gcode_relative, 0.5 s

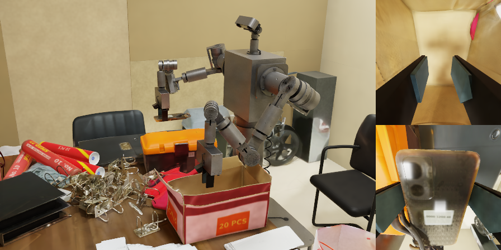R 367 -307 231, -2 2 -100, -5 -100 -2, 81. L 398 405 193, 3 0 -100, -1 -100 0, 31. Camera 942 1680 934, -32 -88 -34, -94 34 0

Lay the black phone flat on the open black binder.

T1 G91 G1 X-12.4 Y-51.0 Z11.4 A-0.5 B-0.8 C1.8 S40.0
T2 G91 G1 X0.0 Y0.0 Z0.0 A0.0 B0.0 C0.0 S29.8
